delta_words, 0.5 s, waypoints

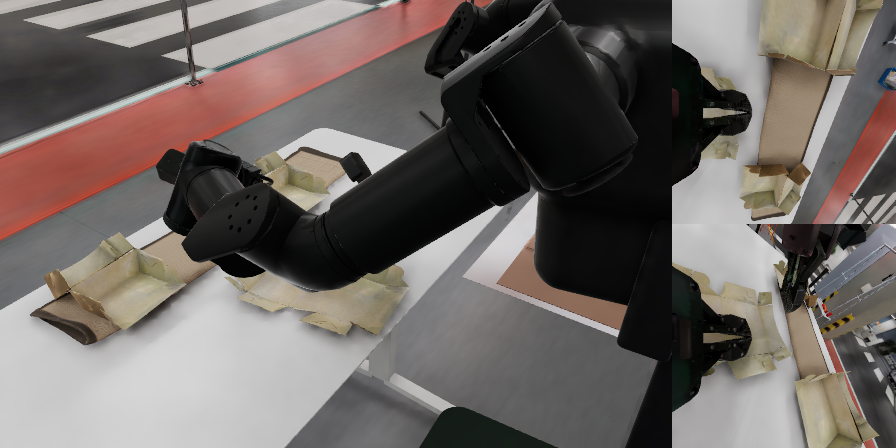R -66 719 988, -79 60 9, 41 42 81, 0. L -195 682 980, -13 89 44, 43 -35 83, 0. Camera 737, 0 54 84, 100 0 0

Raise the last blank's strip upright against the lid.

R left 1 down 5 near 1 tipaway 0 L right 13 down 30 near 8 tipaway 0
